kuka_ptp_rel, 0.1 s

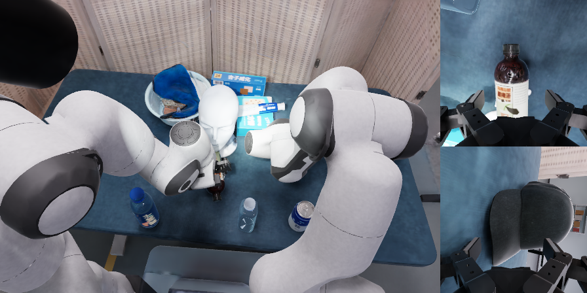R joints -11 31 14 -131 -97 111 23, 517 -408 60, 25 -87 -42, 12 -40 91, 85. L joints -46 3 10 -157 -1 174 89, 369 -9 100, 20 -13 -97, -17 97 -16, 85. Camera -100 -71 996, 54 4 -84, 7 -100 0

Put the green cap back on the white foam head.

R: PTP_REL {A1 0.01, A2 0.04, A3 -0.02, A4 0.07, A5 0.06, A6 -0.05, A7 -0.05}
L: PTP_REL {A1 -0.11, A2 -0.18, A3 0.38, A4 -0.02, A5 1.88, A6 -0.25, A7 -1.64}
L: GRIP(85.0)
